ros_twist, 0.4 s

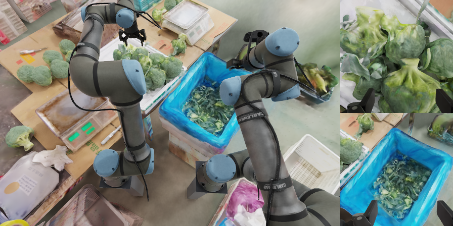R 377 -314 435, 50 0 -87, 1 -100 1, 88. L 688 212 259, 3 -2 -100, 5 -100 2, 87. Camera -195 -26 1051, 48 1 -88, 4 -100 1

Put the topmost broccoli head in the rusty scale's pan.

right_twist: {linear: {x: 0.000, y: 0.000, z: 0.000}, angular: {x: 0.00, y: 0.00, z: 0.00}}
right_gripper: {position: 0.088}
left_twist: {linear: {x: 0.021, y: -0.032, z: -0.040}, angular: {x: 0.02, y: 0.03, z: 0.00}}
left_gripper: {position: 0.088}
